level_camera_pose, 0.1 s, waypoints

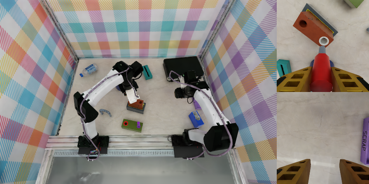R 268 798 443, -5 93 37, 99 0 13, 39. L -63 745 427, 3 100 8, -92 6 -39, 23. Camera 967, -1 87 50, 100 1 0
R567699361495593537599500513039 L484686357503600508408506461023

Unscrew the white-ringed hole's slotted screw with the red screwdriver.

R567699361495593537599500513040 L485688356503600503408504461000
